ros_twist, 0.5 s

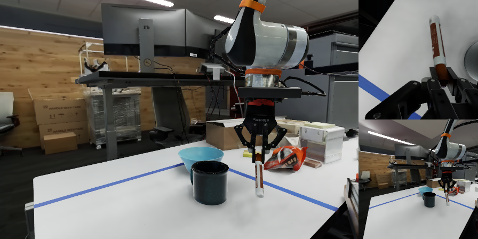R 285 -156 122, -4 24 -97, 97 26 3, 19. Camera 177 389 302, 54 -83 -13, -84 -55 -2

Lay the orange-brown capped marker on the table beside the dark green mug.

twist: {linear: {x: -0.019, y: -0.026, z: -0.116}, angular: {x: 0.60, y: 0.10, z: -0.18}}
gripper: {position: 0.000}
